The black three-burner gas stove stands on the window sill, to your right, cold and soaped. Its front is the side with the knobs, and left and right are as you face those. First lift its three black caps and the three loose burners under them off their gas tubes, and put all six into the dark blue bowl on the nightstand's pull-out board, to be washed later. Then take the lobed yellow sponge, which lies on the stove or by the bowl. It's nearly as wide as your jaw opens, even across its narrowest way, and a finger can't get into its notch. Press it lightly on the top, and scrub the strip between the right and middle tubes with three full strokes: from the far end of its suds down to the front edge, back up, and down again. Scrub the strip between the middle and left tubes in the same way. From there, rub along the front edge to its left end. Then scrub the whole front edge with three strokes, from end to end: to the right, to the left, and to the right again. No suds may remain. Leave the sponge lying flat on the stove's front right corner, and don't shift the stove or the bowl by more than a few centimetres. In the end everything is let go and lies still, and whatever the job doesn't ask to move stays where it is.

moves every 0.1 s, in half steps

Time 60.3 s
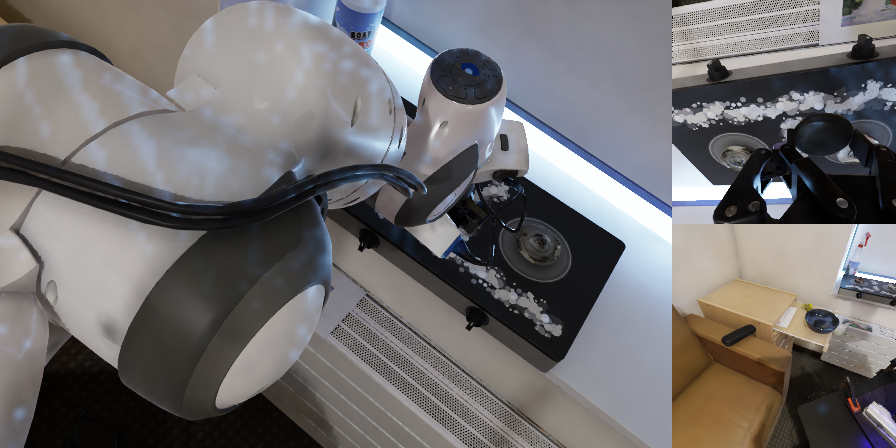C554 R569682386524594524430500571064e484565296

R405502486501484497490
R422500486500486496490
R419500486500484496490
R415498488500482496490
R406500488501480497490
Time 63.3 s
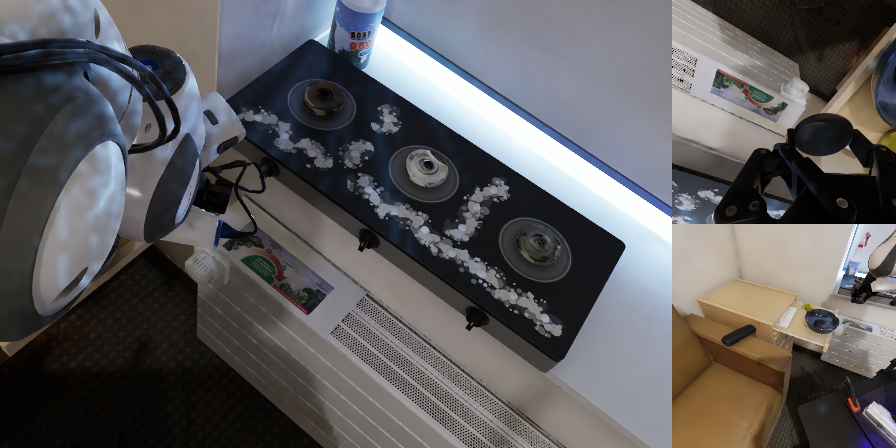C554 R480694384505597525401501516064e460551291

R426496498503486498490
R423498497503486501490
R414500498503486501490
R430498498504490500490
R428500499504486500490
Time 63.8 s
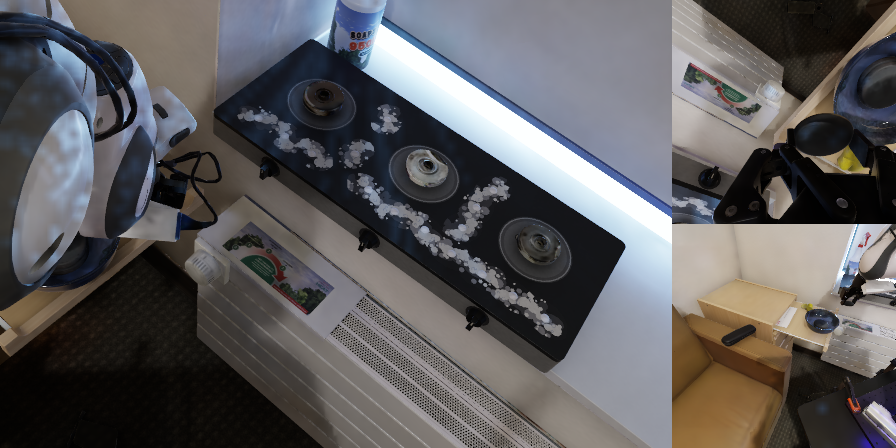C554 R463696384501597523400500503064e456550292

R422500500503484501490
R413504500503480501490
R407512501503484501490
R409520500502488499490
R418526500502494499490
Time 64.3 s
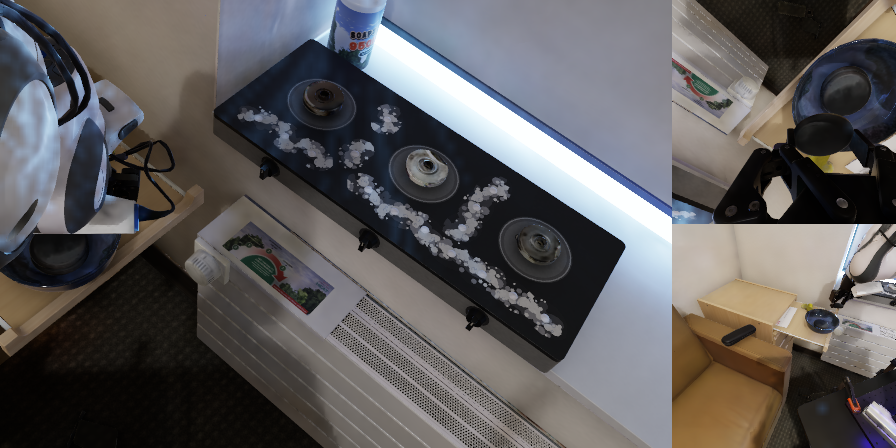C554 R447697383498597522400500491064e452551293

R440526504
R454528507
R467526511507504501490
R473526513507506501490
R476524514505506502490
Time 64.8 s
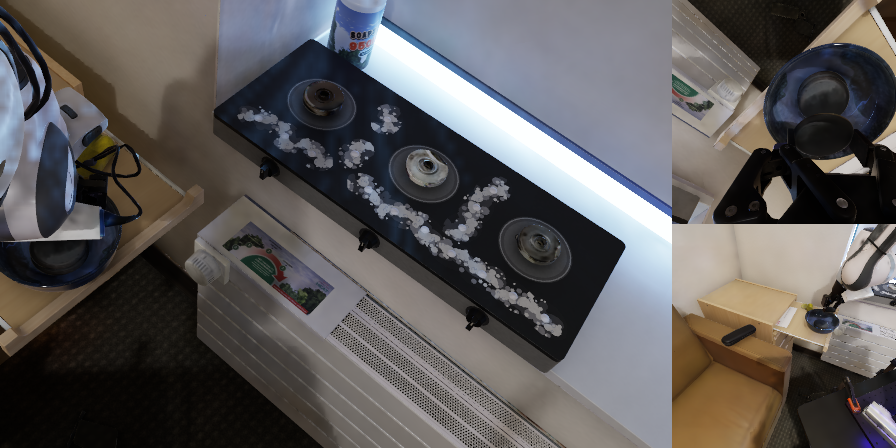C554 R438701382498598522401500489064e447553296

R478520514504506500490
R480516518504504500490
R483514519507504501490
R483514519507506501490
R483516519507506501490
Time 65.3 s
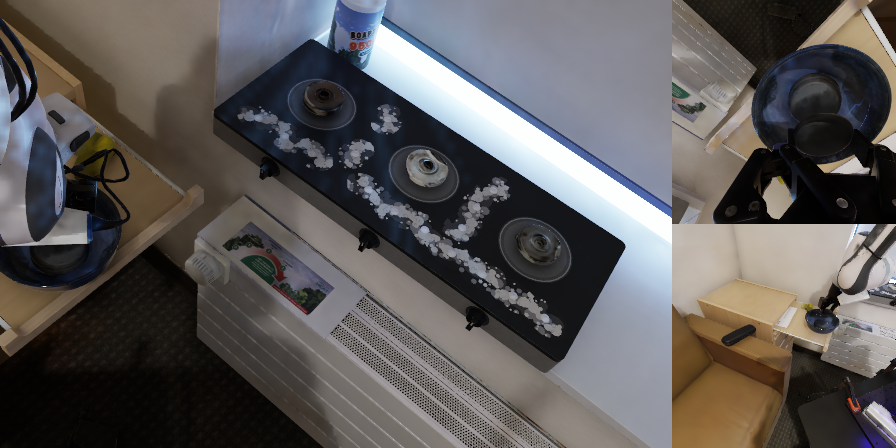C554 R435704382498598522401500489064e445554297

R486514517505506502490
R490510519505504502490
R496506518504504500490
R497504520505506502490
R498504517505506502490
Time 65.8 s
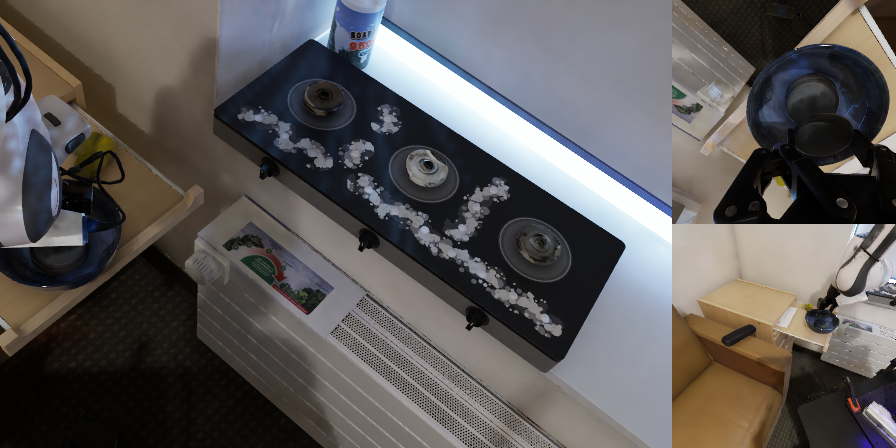C554 R433705382498598522401500489064e444555298

R498504517504506500490
R499504514
R499504510
R498502505
hold
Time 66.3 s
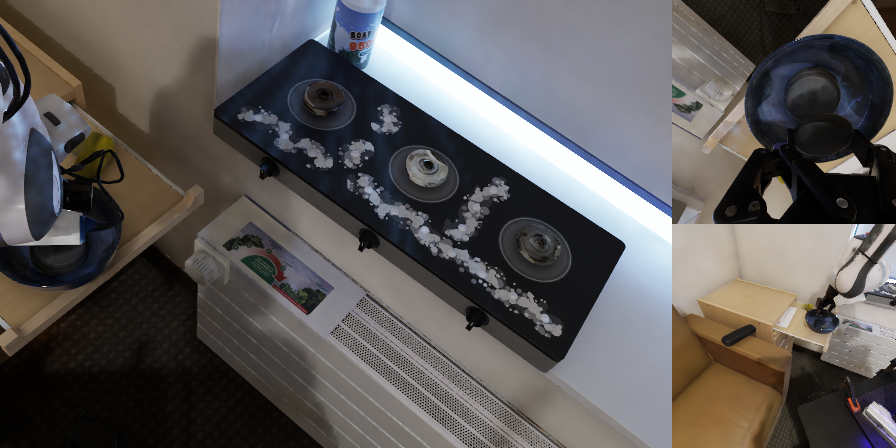C554 R433706384498597523400500492064e444556300

hold
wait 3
R499518498
R499540498
R499558498
R498570501
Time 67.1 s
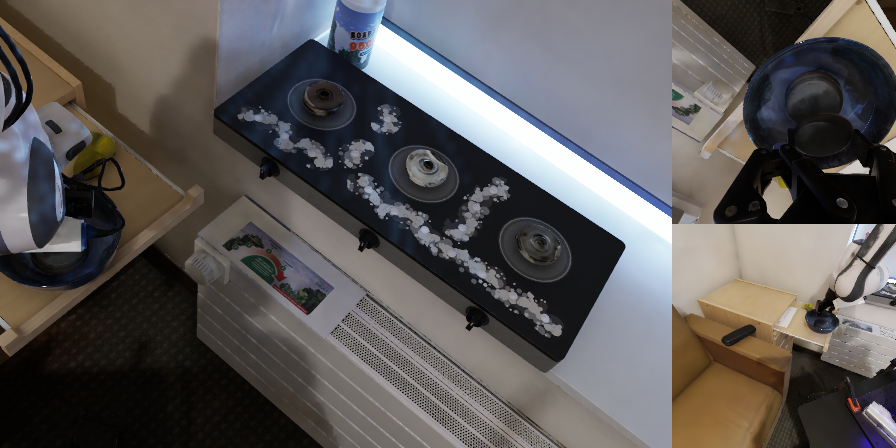C554 R433710383498597524400500491064e443558302

R499570503
R498562505
R499542507
R499524507
R499510507
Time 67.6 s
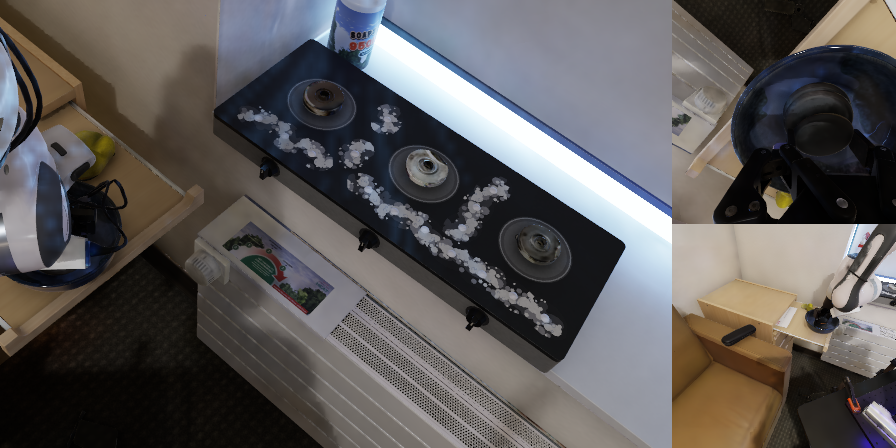C554 R433719383498597523400500491064e441564308

R501502506
R501500502501500502514
R500500500500500500512
R501502497500500500512
R501502497500500500506
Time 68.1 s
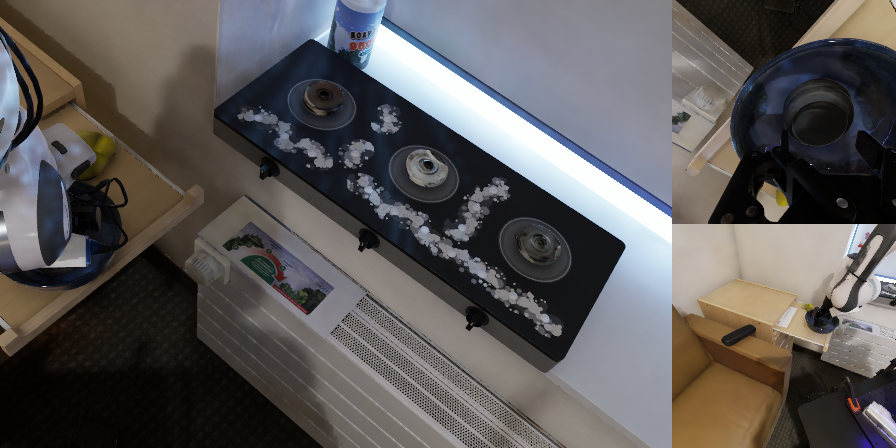C554 R433719384498597524400500491076e441565308

hold
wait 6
R499472498
R499444498
R509402500500500500510
R517364497498500501510
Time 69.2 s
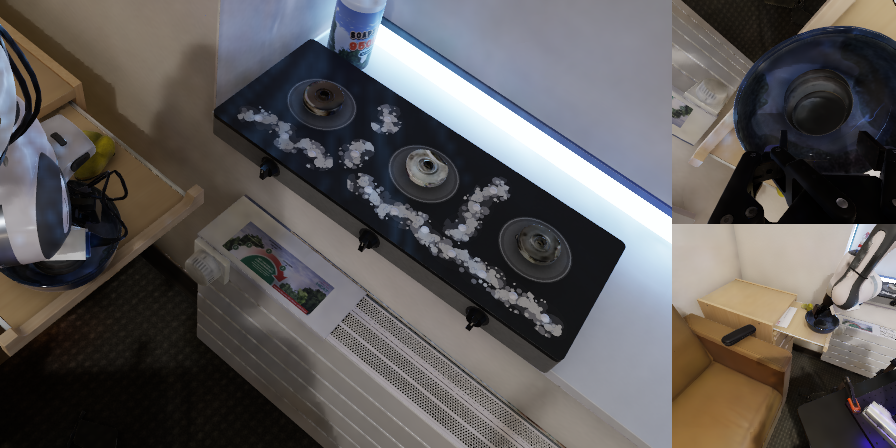C554 R433716386498597525400500491078e442563307

R553356496497504499508
R589360496497506499500
R616378495496506497500
R626394496496506497500
R623402498497506499500
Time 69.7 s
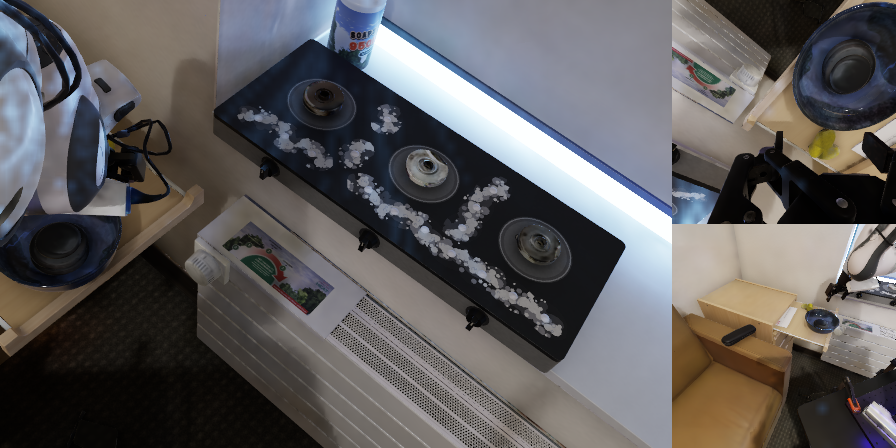C554 R451692391501596527400501499086e451551293

R616406502497506502500
R600420506497506502500
R590434509497504502500
R580448513497504504500
R548466508
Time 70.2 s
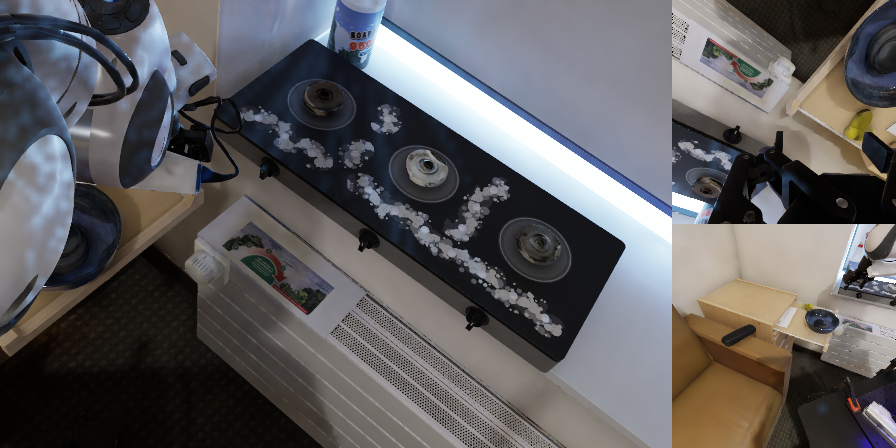C554 R472680393504596528400503506086e457547286

R551478508497504504500
R557484512497508504500
R572488517499510503500
R557492516497508504500
R563498518498510505500
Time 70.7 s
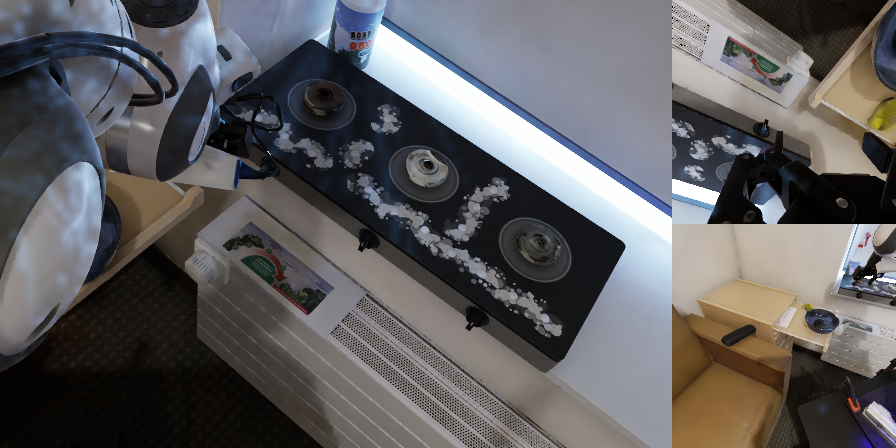C554 R483677395507595529401503512086e459547286

R567502522498510505500
R580502524498512505500
R562502521498508505500
R564502524498508505500
R566502525500508504500
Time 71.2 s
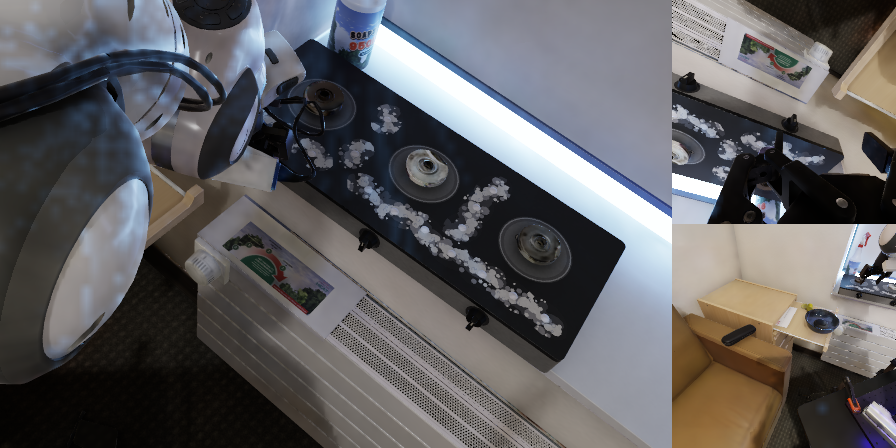C554 R498677398509595530402503521086e464550288

R577502528500510504500
R561502523498508505500
R564504524498508505500
R567502527498510505500
R578502530500512504500
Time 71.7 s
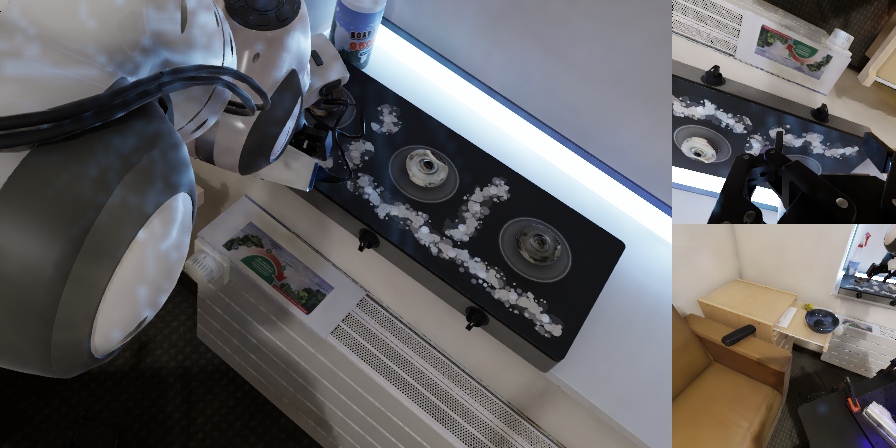C554 R512677401512595530404504529086e468553292

R560502526500508504500
R565502526501510506500
R568504528501512506500
R579502531501514506500
R560502526499510507500
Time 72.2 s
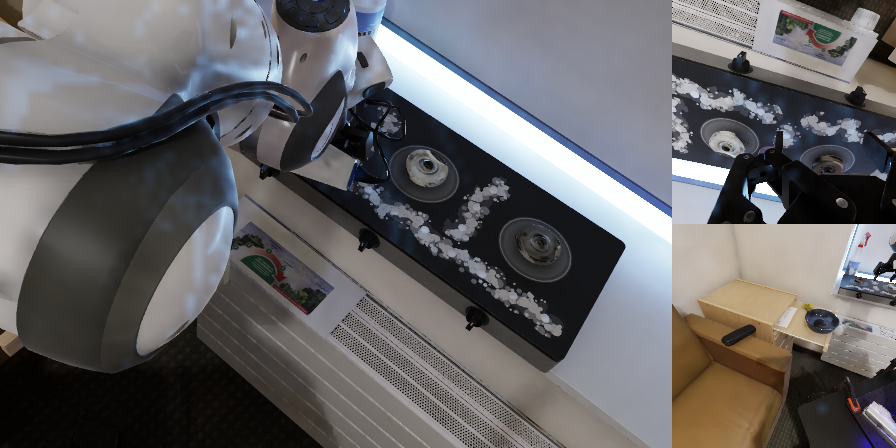C554 R527677404516594531407504536086e472557295

R564504528499512507500
R567504529501512506500
R579502534502516508500
R559502529502512508500
R565504530502512508500
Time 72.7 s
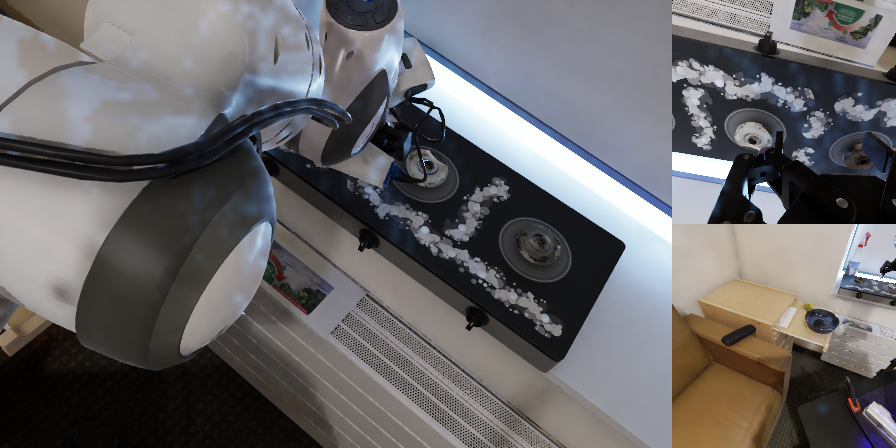C554 R540677407519593530410504543086e477563298

R569504530502514508500
R580502533502516508500
R562502529502512508500
R564504533502512508500
R566504532504514507500
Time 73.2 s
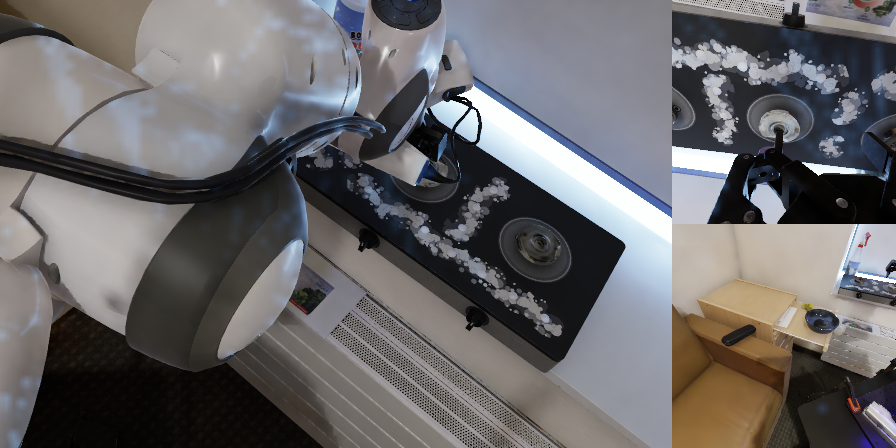C554 R554677410521593530413504550086e482569301

R570504534504514507500
R561504532504512507500
R553504530502510508500
R544504526502510508500
R537502525502508508500
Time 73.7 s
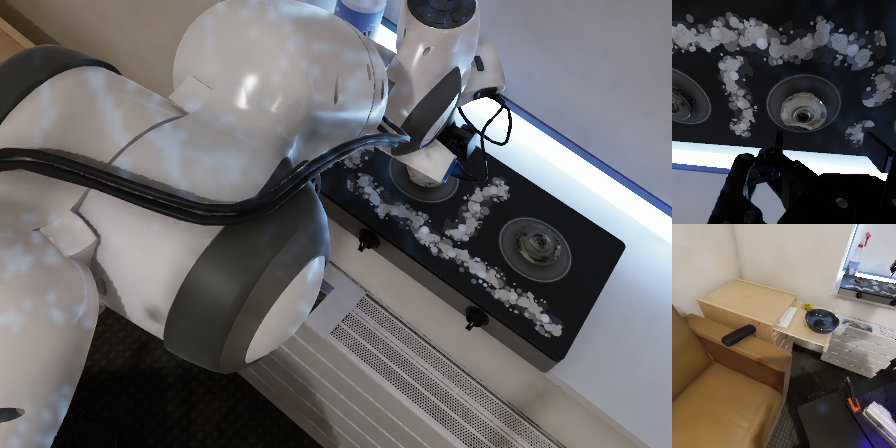C554 R565677413524592529417504556086e486576304

R529502523502506508500
R522502520502506508500
R517502518502506508500
R516502516503504510500
R515502515503504510500
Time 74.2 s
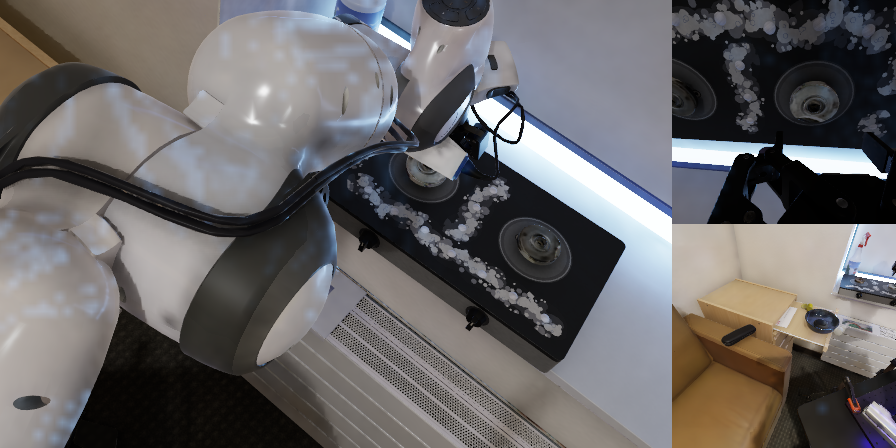C554 R570677415525592529419504559086e487580306

R515500515503504510500
R510500513502504508500
R502500512502502508500
R497502511502502508500
R493502508500500509500
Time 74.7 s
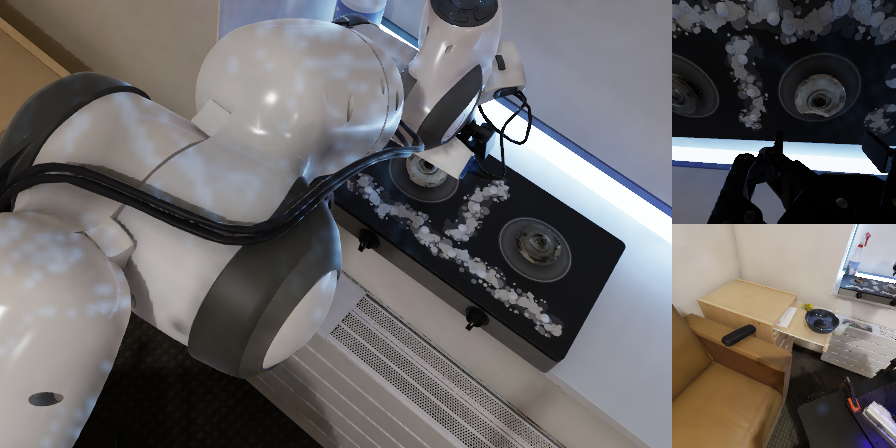C554 R573677416526592529420503560086e488582306

R492500507500500509500
R492500507500500509500
R495500507501500506500
R496500505
R497502504
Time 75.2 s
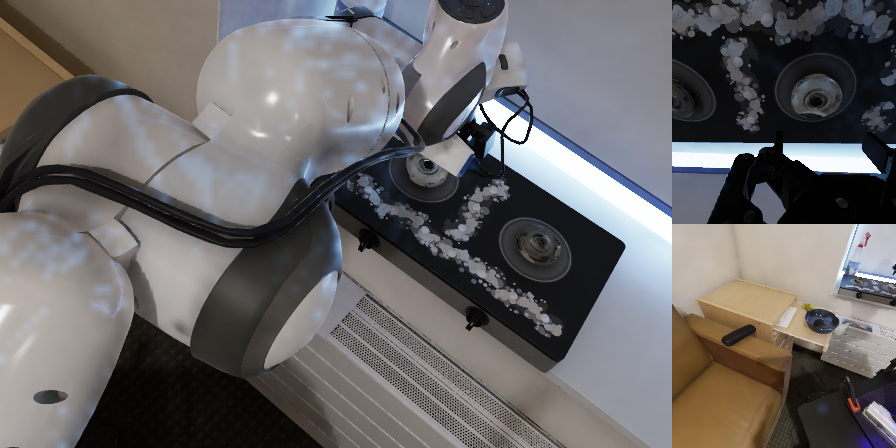C554 R572677416523593529421500561086e489583307

R497502502
hold
hold
hold
hold
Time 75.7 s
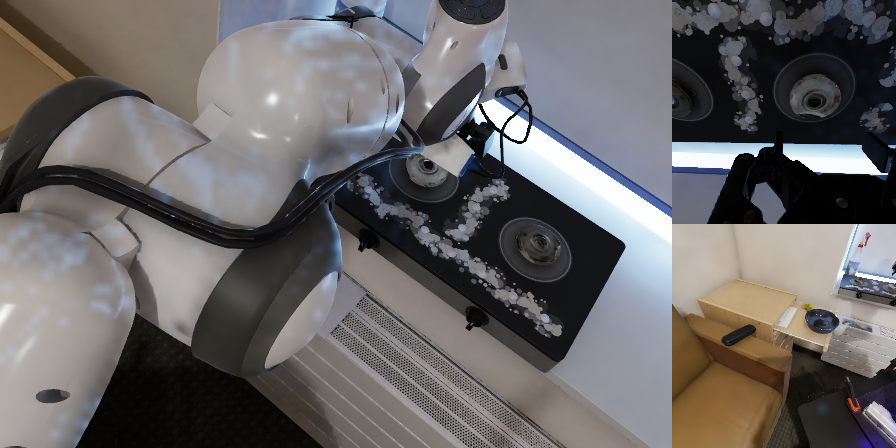C554 R572678417523593530420500560086e489584307

hold
R499516498
R498534497
R497550495
R498556497
R502548499
R502540499
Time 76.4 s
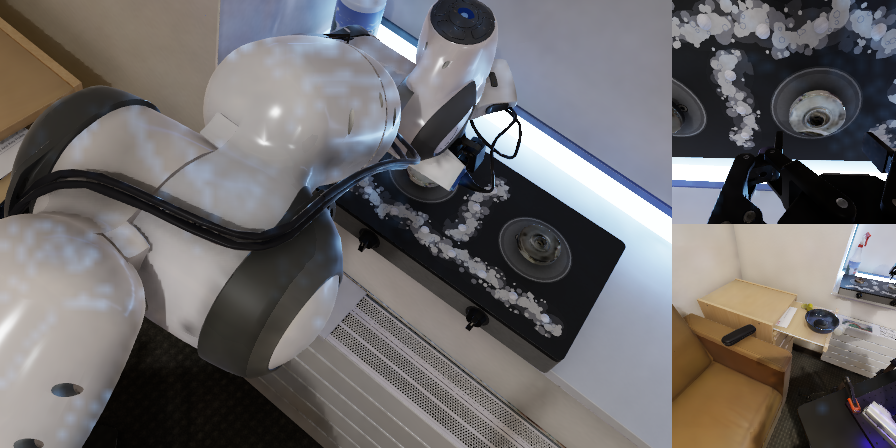C554 R571686416522593528420501560086e490587308

R503532501
R503524501
R503520501
R503518501
R503518501
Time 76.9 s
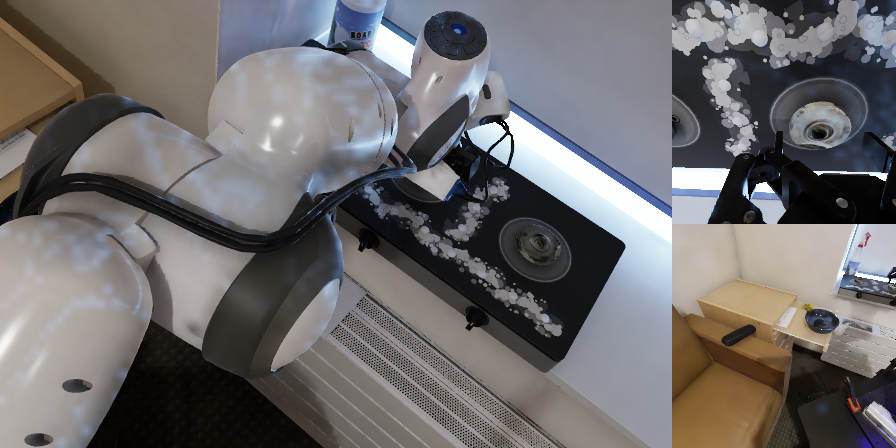C554 R571690415522593528420501560086e490589309

R501520502
R501518502
R502512503
R504506503
R504502503
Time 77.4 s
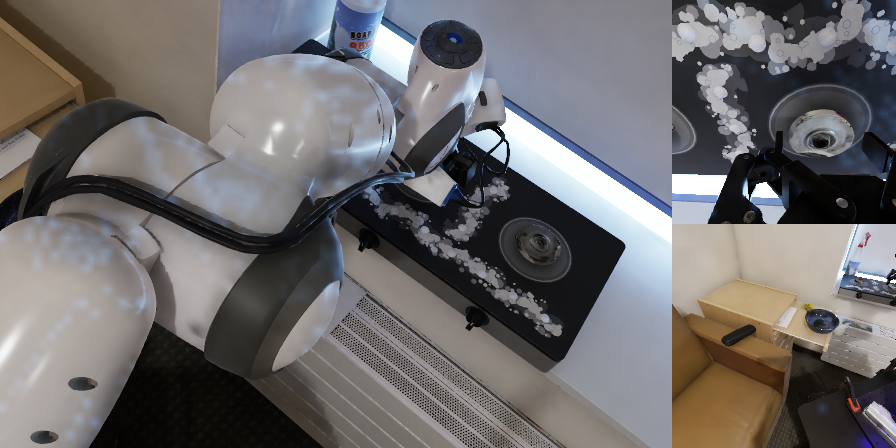C554 R571693415522593528420501560086e490590309

R504500503
R504500503
hold
hold
hold
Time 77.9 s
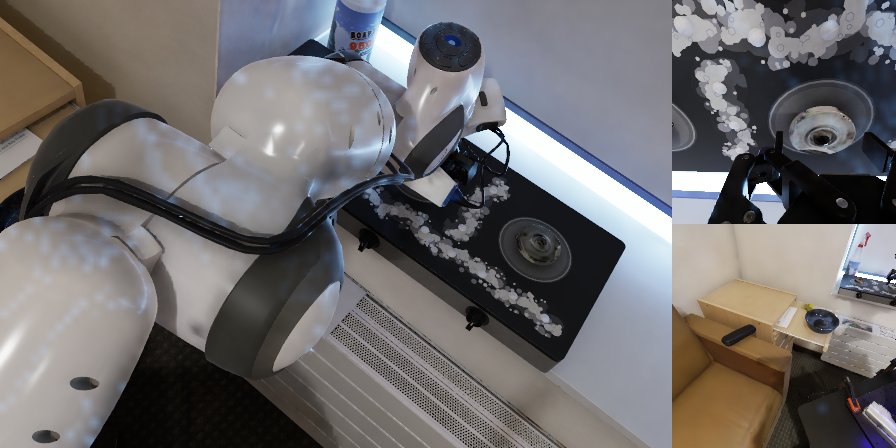C554 R572693416523593530420501560086e490591309

R498502497
R496500497
R496498497
R496498497
R499496498
R499496498
R499496498
R499496498
R499496498
R499496498
R499496498
hold
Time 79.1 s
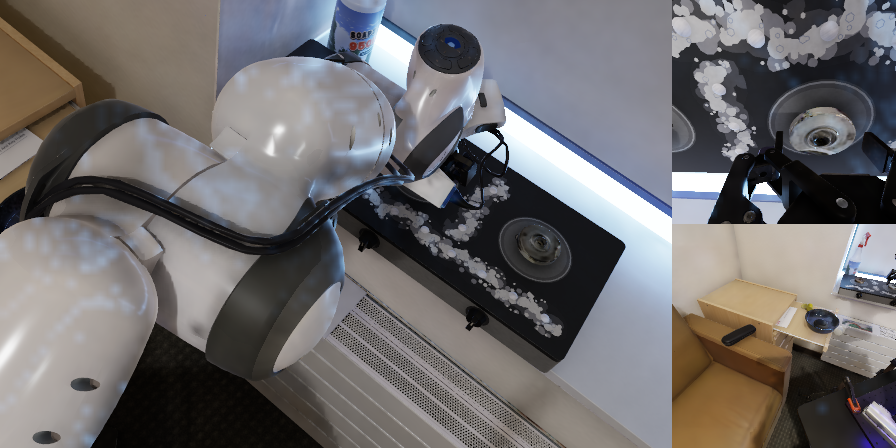C554 R571693416523593530420500560086e491590309

hold
R498500497
R498502497
hold
hold
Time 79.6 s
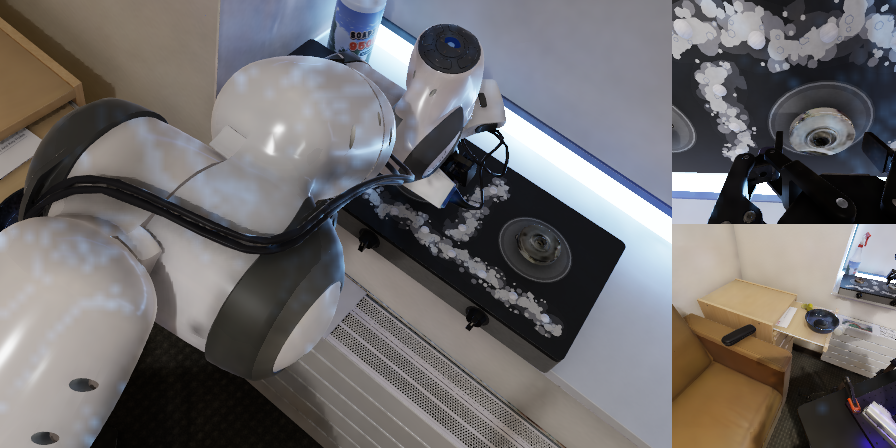C554 R571693416523593530420500560086e490590309

hold
hold
R500500500500500500460
R500500500500500500460
R500500500500500500460
R500500500500500500460
